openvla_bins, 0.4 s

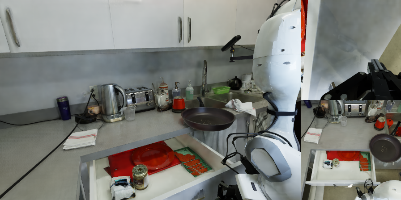R 248 384 538, -44 62 65, 58 75 -33, 0. Camera 573, -7 -97 -25

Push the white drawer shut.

111 121 167 135 131 135 1
